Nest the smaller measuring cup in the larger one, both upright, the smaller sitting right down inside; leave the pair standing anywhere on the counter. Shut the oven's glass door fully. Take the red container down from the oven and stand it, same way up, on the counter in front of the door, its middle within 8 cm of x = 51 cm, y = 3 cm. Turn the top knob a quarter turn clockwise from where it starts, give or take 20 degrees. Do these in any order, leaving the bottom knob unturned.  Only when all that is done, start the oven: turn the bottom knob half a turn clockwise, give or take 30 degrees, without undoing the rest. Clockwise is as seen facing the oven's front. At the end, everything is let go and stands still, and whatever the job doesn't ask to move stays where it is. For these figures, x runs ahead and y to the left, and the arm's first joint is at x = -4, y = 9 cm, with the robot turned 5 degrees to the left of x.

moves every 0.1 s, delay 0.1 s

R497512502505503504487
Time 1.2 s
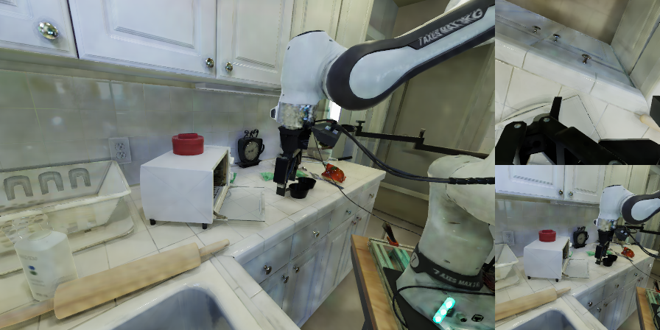C517 R532551371503600509454510412088e644452342

R494524503510506508487
R492536505516509512473
R493544506519511514482
R494547507521512515468
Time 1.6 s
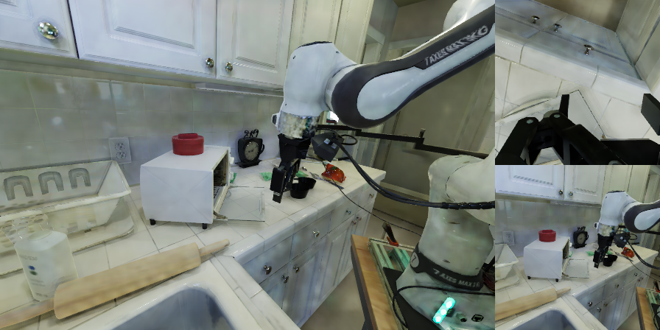C517 R529559371495598520447515416066e643452340

R493547509521513516476
R492546509520513516469
R491546508519512516478
R490546508518512516471
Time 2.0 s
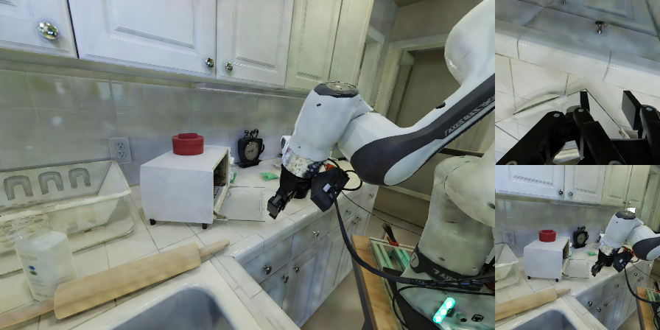C517 R527572374485589543435524428030e636453335

R489547507518512517481
R486547510515511515474
R483546514512510515480e431501559
R481533512507507512489e444500566
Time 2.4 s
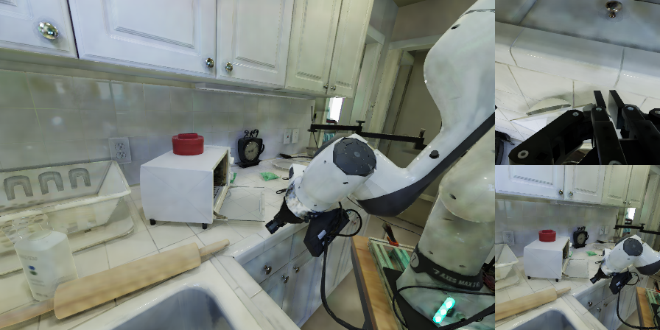C517 R527586378479575562426529440002e623453336

R475524516501505509500
R473518520497504506500
R475512526497503503500
R478509528497502502500
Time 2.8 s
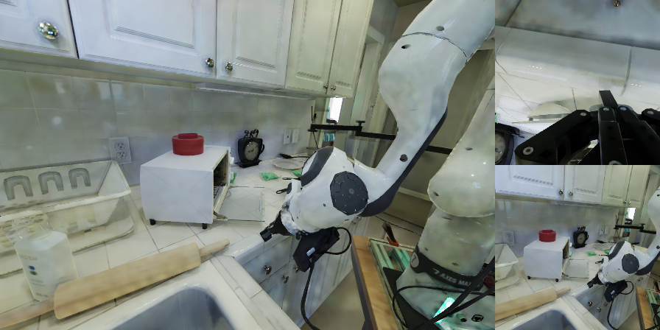C517 R522592384476572565422526443000e612453351

R483505521497501502500
R488503512
R491491506e503499498
R491479503
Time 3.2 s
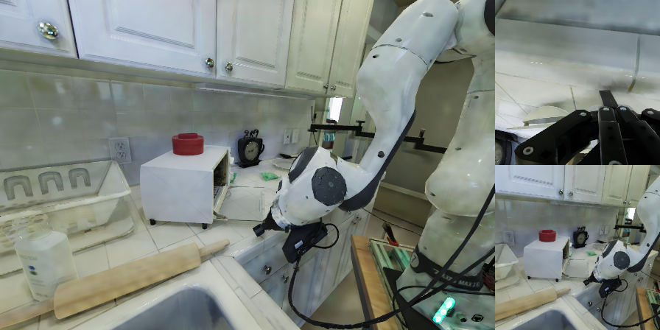C517 R519593388477574563421524443000e609454358

R488466502
R486456503
R480447506504499501500
R475441508505498501500
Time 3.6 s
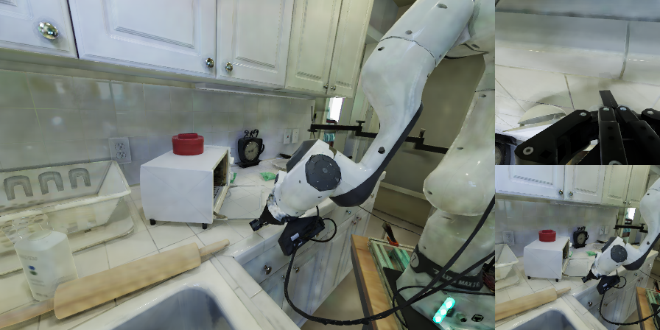C517 R516587387478576561420522444000e612453352

R468438508505498501500
R462437508504498502500
R463435508504498502500
R468435508503498501500
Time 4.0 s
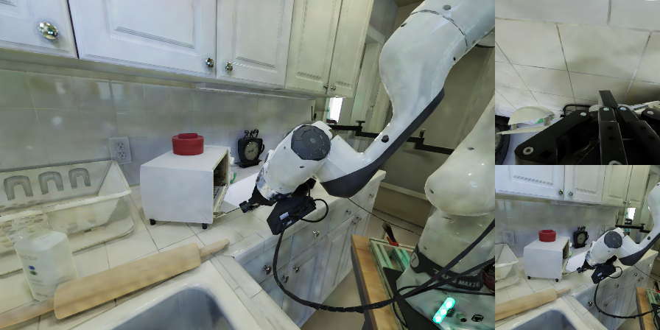C517 R506572388476575562421522443000e616453343

R480452507
R490468505
R498483503
R502491502
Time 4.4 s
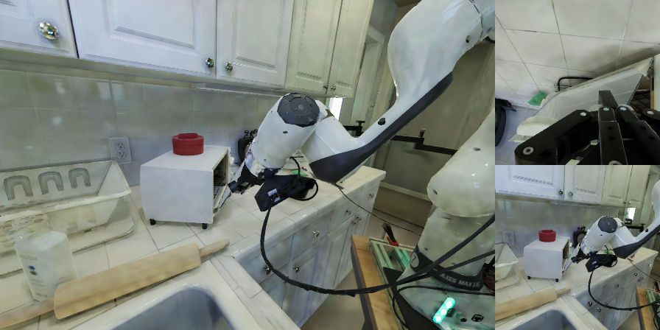C517 R501562389475574563421522443000e618453340

R503493502
R502493502
R501494501
R501496501
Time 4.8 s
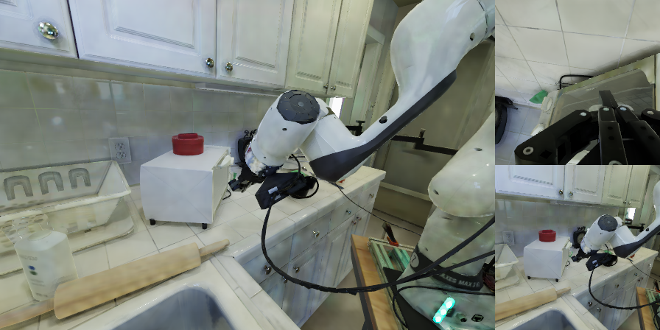C517 R501560390476574563421523443000e619453339

hold
hold
R501502500
R501503500
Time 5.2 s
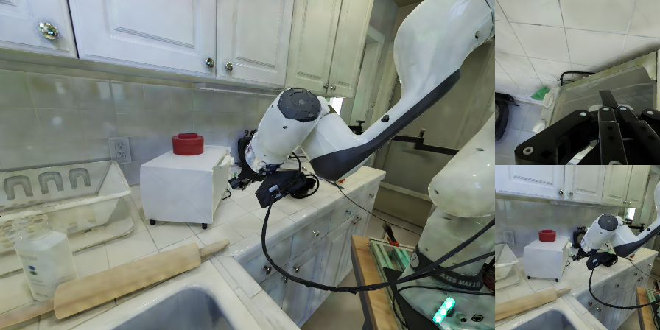C517 R502559390476573564421524443000e619453338

R501503500
R501503500
R501503500
R501502500
R500502500
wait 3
R499488506
R498475513
R492457524496500503514
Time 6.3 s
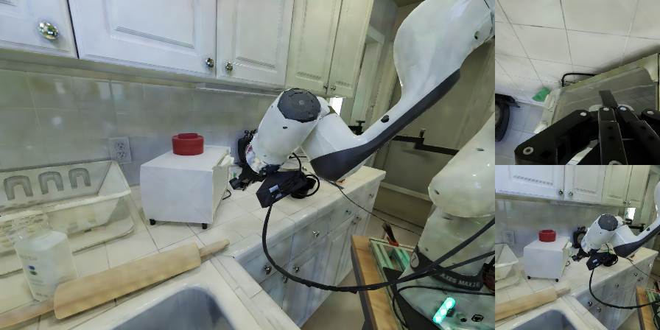C517 R502559391477574563421524444000e620453337

R485441532494500507506
R476442533489500511515
R470450530486500515507
R467465524483500516520
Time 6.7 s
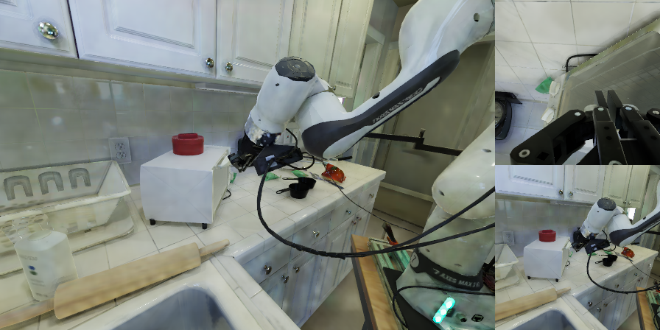C517 R498543401472577556418511443017e623452338

R465477520481500517512
R460485518479499517524
R456488518479499518517
R452489521484499516531
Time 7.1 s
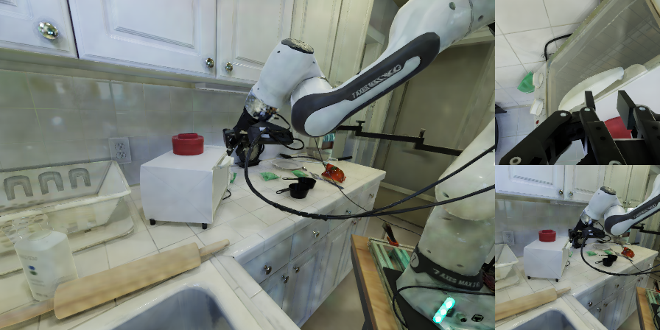C517 R490536408458580542418486445035e622452344

R450488523490499514526
R448488523494499513517
R459492516496499509509
R459491519503500507512
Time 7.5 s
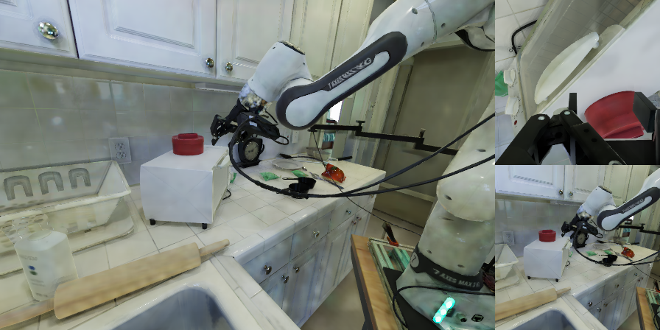C517 R478532414448577535421471446060e617452353

R458488523510501505511
R459487523512502505509
R458487524515502504506
R459488525518503502506
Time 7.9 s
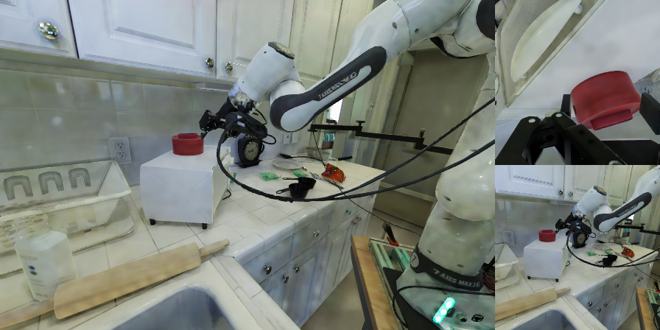C517 R470528419445571544422476442073e612454360

R467490520514503501500
R467490517514503501505
R469490516514502501505
R471490517515502501500
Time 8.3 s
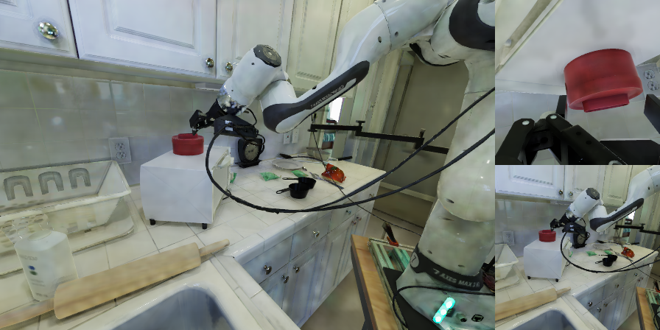C517 R463525424446563556421487440083e607456365

R477493514511502502500
R479494513509502502505
R481495513508502502505
R482494512508502502500
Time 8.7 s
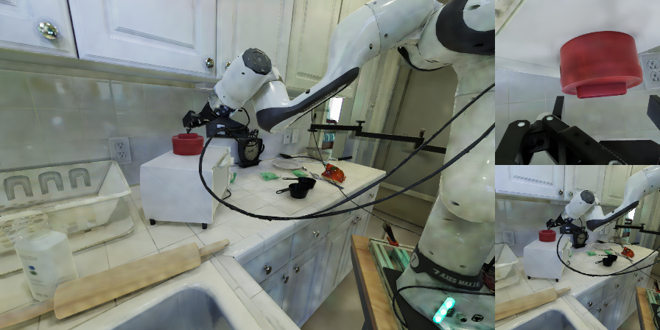C517 R458524426447556563421494439088e603458368

R483495511508502502500
R483495510508502502500
R484496510508502502500
R484496510507502502500
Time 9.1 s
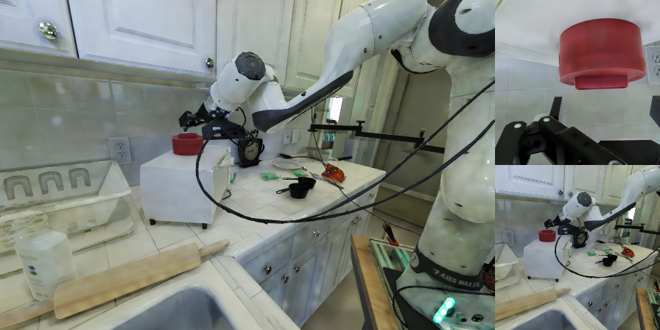C517 R456522428448552568421499439088e601459369

R486497509505502503500
R488497507503501503500
R490498506502501503500
R492498505501501503500
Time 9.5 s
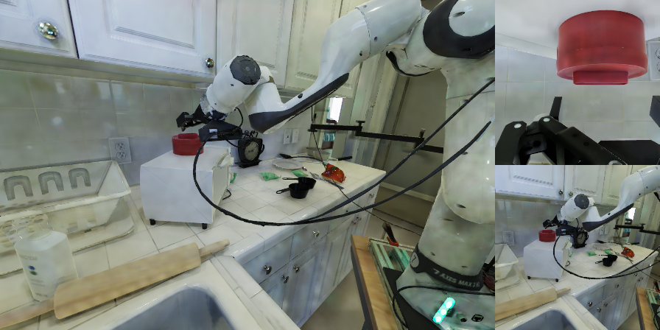C517 R454522429448549570420501439088e600460370

R493498505501501503500
R493499504501501503500
R494500504
R495501502
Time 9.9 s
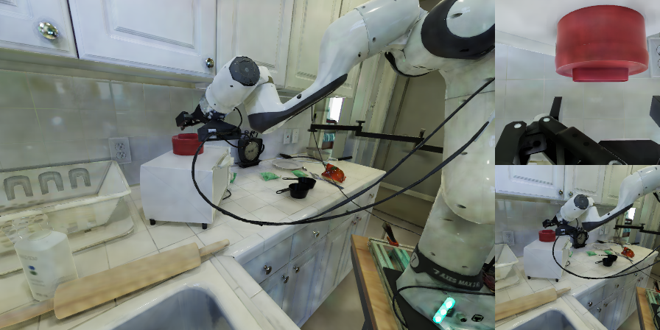C517 R453521430447548570420500440088e599460371

R497500501
hold
hold
hold
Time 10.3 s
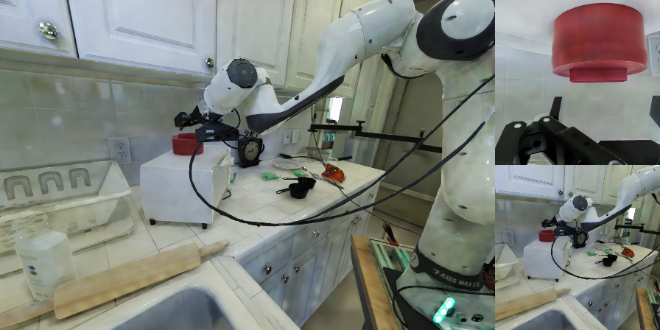C517 R452522430447547570420499440088e598461371

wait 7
R495505509504502502500
R490509515507503504500
R485513519507504505500
R482516519504503504500
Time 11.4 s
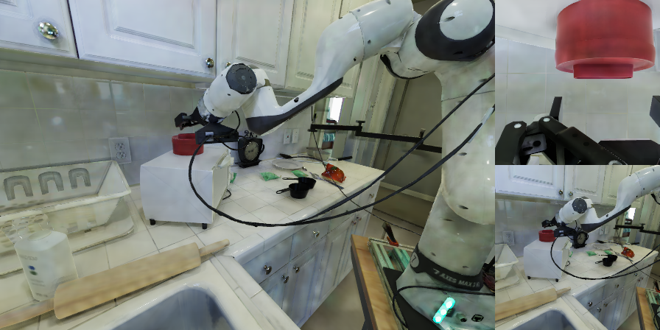C517 R451522433448541575418501442088e596462372

R481515517502501503500
R483512515
R485509513
R487507511
